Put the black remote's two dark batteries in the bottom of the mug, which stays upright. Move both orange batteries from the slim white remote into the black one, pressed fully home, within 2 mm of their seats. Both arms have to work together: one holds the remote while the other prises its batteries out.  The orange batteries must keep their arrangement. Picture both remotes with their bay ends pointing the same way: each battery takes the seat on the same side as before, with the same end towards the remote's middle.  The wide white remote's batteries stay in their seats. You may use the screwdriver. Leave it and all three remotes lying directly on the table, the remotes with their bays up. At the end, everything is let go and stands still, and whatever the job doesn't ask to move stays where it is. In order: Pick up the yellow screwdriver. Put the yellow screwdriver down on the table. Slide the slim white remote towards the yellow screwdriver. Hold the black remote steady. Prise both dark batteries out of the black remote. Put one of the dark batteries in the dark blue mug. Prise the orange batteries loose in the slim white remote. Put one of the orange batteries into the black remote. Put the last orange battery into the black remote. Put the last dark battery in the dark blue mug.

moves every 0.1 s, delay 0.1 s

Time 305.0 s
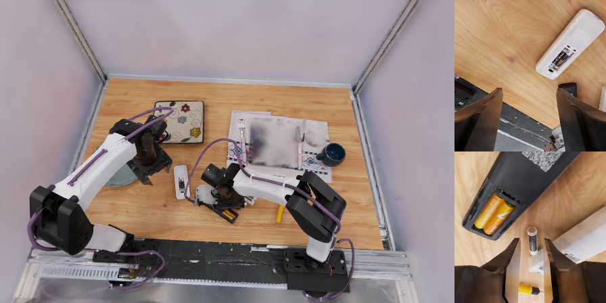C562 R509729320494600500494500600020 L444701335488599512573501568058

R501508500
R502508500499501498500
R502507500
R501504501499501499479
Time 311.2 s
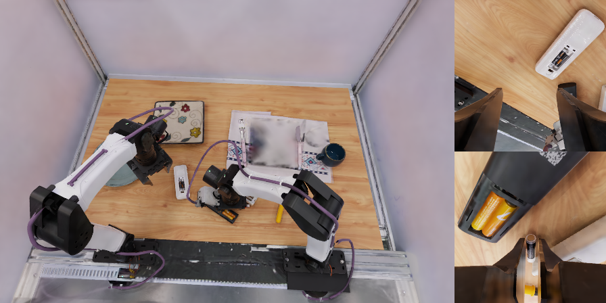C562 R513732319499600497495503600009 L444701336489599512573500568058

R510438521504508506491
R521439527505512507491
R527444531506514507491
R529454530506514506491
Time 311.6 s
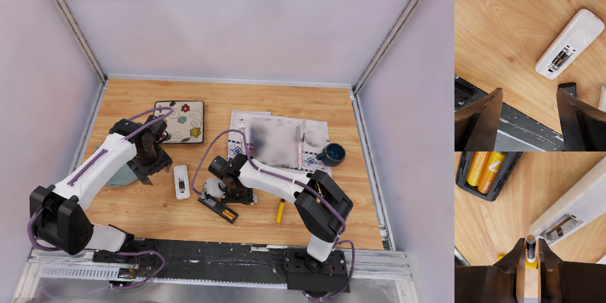C562 R519722322501600496504504600009 L444701336489599512573500568058

R517466522506509505491
R517469524507509505491
R518468527508509506491
R525466533509512507491
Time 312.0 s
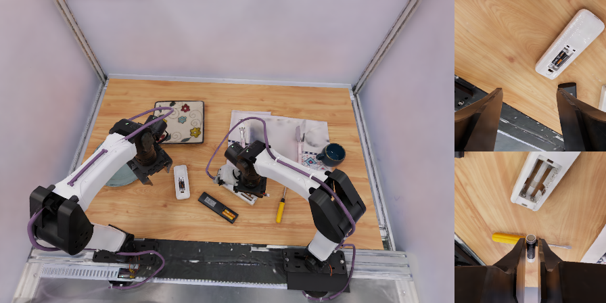C562 R529717326502600494518506598009 L444701336489599512573500568058

R518467530510509507491
R519469530510509506491
R520470530510509505491
R527470534510511505491
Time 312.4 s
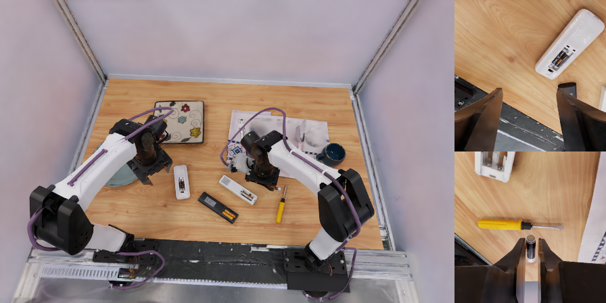C562 R538714332502600495531505595009 L444701336489599512573500568058

R521471531510509505491
R521472531511508505491
R523473531511508504491
R530473535511511504491
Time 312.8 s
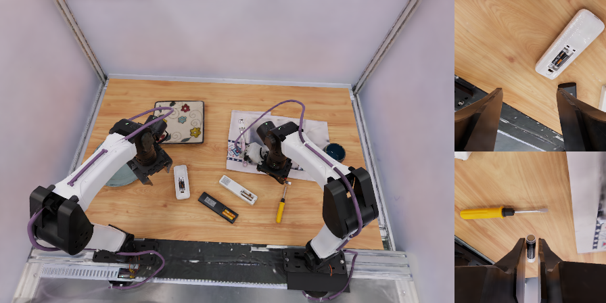C562 R547712337501600495543504590009 L444701336489599512573500568058

R524474531511509504491
R524476532510509503491
R525479532509508502491
R531479536509511502491
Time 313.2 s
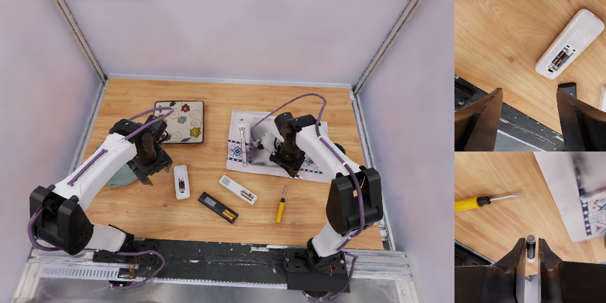C562 R557709343500600498554502584009 L444701336489599512573500568058

R526482531509509502491
R526482530509509501491
R527482531509509501491
R533481537509511500491
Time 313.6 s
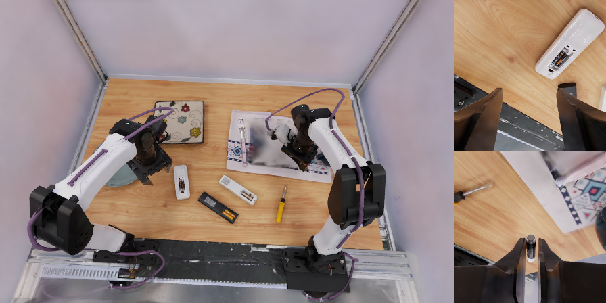C562 R567709348500600499564501577009 L444701336489599512573500568058

R529483532509509500491
R529483530509509500491
R530483530509509499491
R536483536509512499491
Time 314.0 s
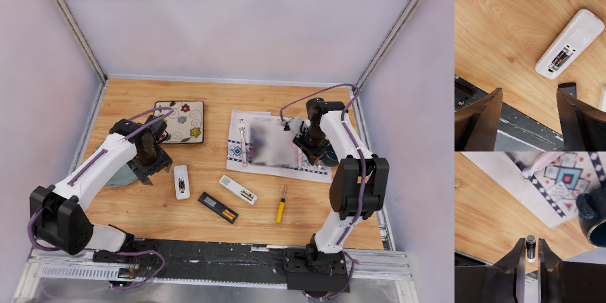C562 R576709354500600500573500568009 L444701336489599512573500568058

R531484532509510499491
R531486530509510499491
R528486527508509499491
R529485530509510498491
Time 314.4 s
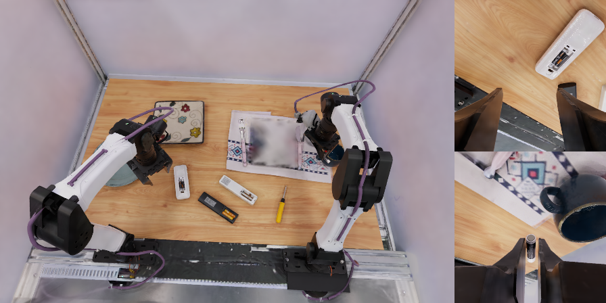C562 R586709360500600501580500559009 L444701336489599512573500568058

R529485528509510498491
R522484522508508498491
R517485520508507498491
R514486519509506498491
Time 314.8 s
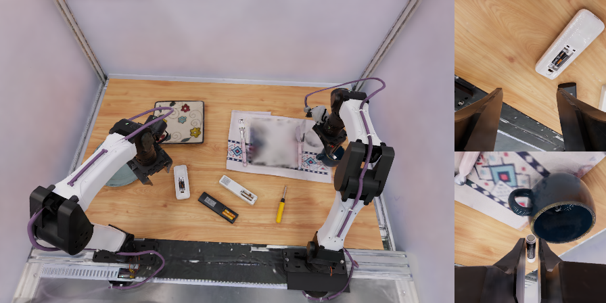C562 R593711365501600501585499552009 L444701336489599512573500568058

R514488519509506498491
R514488519509506498491
R514487520509506498491
R513486520509505497491
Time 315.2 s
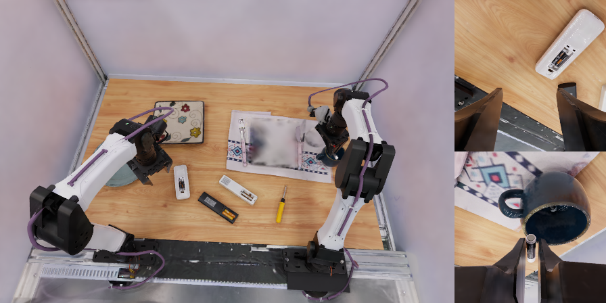C562 R596712365500600500587500549009 L444701336489599512573500568058

R513486520510505497491
R512485520510504497491
R511484519510504497491
R509483520510503497491
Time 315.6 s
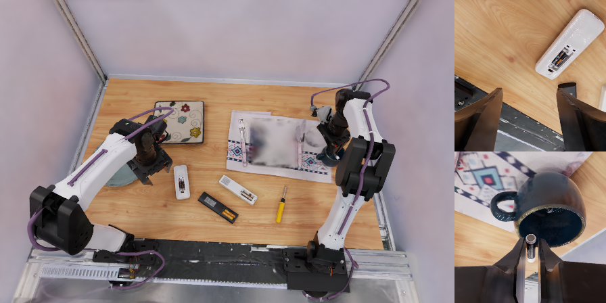C562 R597714366501600499589500546009 L444701336489599512573500568058

R508482519510502497491
R507482519510502497491
R507482518510502497491
R507482518510502497491
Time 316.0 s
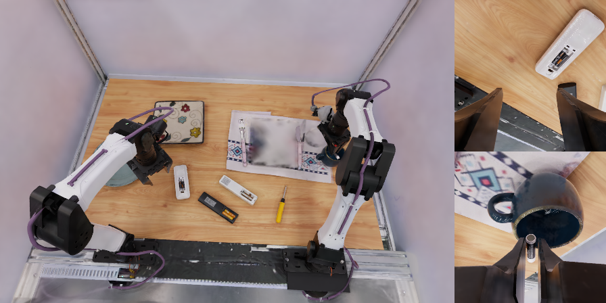C562 R598714366501600500589499545009 L444701336489599512573500568058

R506484516509501498491
R505488511507501498491
R503492505504500499491
R501493502
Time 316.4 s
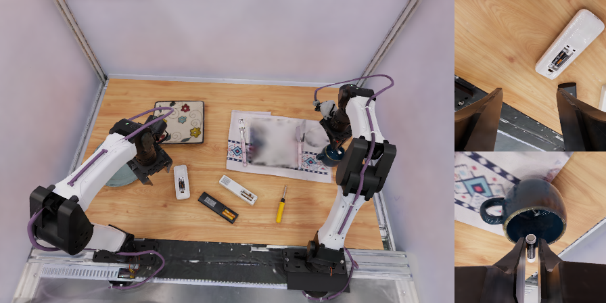C562 R599711370503600506590495544009 L444701336489599512573500568058

R500494501
R500494501
R500494501
R500494501
R500495500
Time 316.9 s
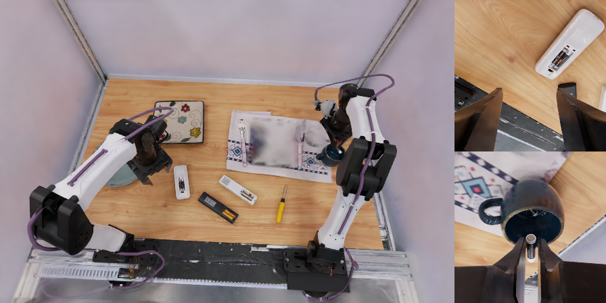C562 R600710371503600507590494544009 L444701336489599512573500568058

R500498499
hold
R499502499
R499502499
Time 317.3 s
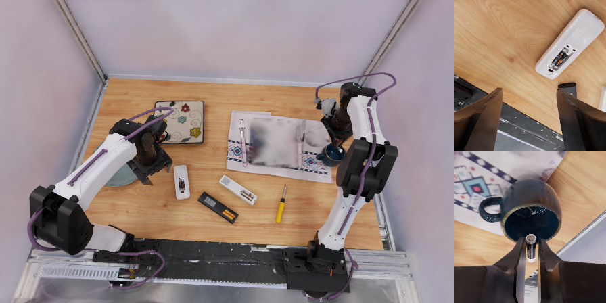C562 R600709371504600508590493543009 L444701336489599512573500568058

R499502499
R499502499
R499502499
R500502499
R500502499
R499502499
R499505499499493500491
R499508498499486499491
R499512498499480498491
R498513498499477498491
R498511501500475498491
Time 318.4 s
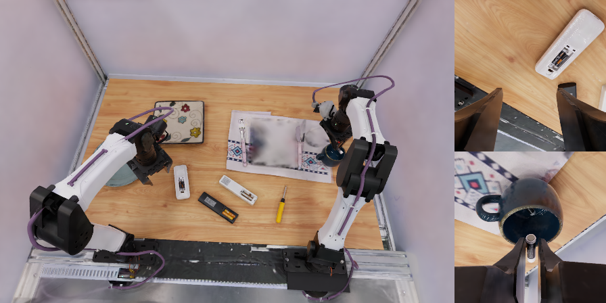C562 R600712370503600506585494553009 L444701336489599512573500568058

R499508503501474497491
R497509503501473497491
R496509502501472497491
R496511503501479498491
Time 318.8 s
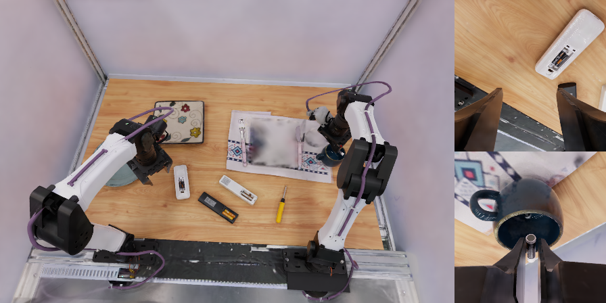C562 R601715369503600506571493570009 L444701336489599512573500568058

R497513504501486499491
R498513505501492499491
R498514504501495499491
R498515502500496500491
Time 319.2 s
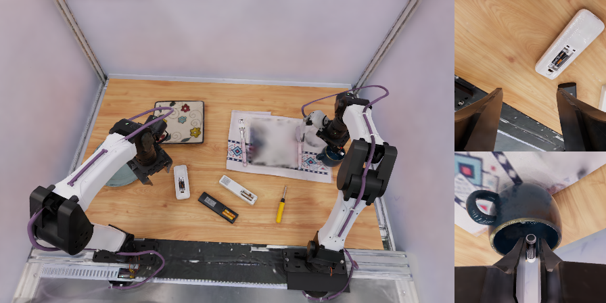C562 R601717370503600508562492578009 L444701336489599512573500568058

R498516501
R499516500
R499518499
R499518498
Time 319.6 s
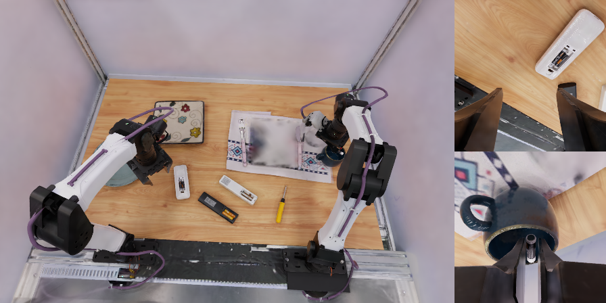C562 R602718371504599509560490579009 L444701336489599512573500568058

R498516498
R497514498
R497514498
R497514497497499500491
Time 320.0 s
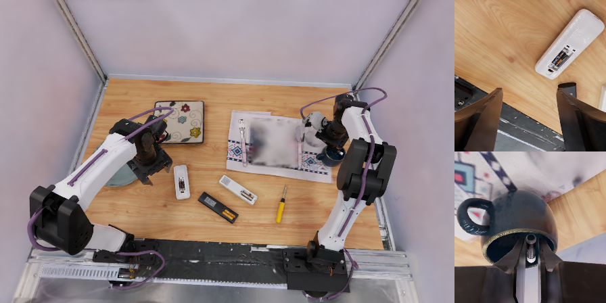C562 R602719371504599510560489580009 L444701336489599512573500568058

R497514496497499500491
R497513496497499500491
R499510497
R499506500
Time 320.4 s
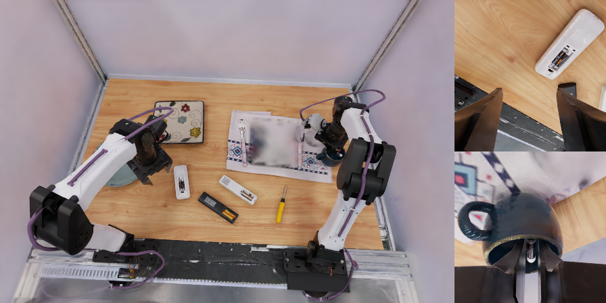C562 R602722370504600509560491580009 L444701336489599512573500568058

R499502500
hold
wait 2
R499499500500500500514
R499499500500500500507
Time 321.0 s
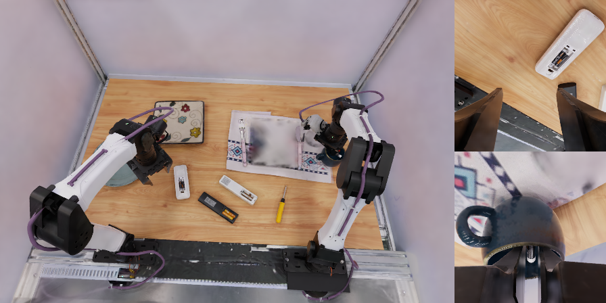C562 R602723370504600508559492580009 L444701336489599512573500568058

R499499500500500500506
hold
hold
hold
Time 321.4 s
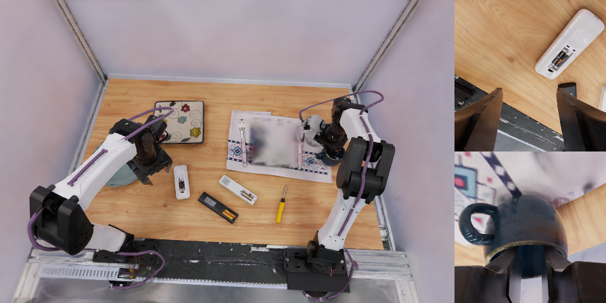C562 R602723370504600508559492580016 L444701336489599512573500568058

hold
R500491501
R500484500
R500473500
R500463502
R502458499505503504500
R502458494507505509500
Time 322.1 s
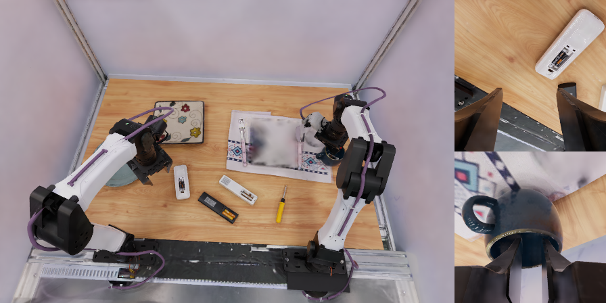C562 R602719371504600508559492580016 L444701336489599512573500568058

R504461489510508514500
R506462488514510518500
R507466488516512520500
R504472487516511521500
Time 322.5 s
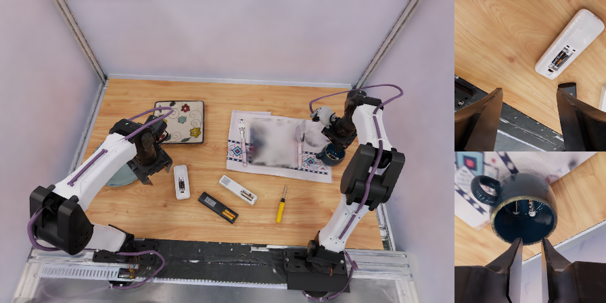C562 R603710368495599515565492576016 L444701336489599512573500568058

R501477489517511522500
R500479492518511522500
R501478493519511523500
R502476494520511522500
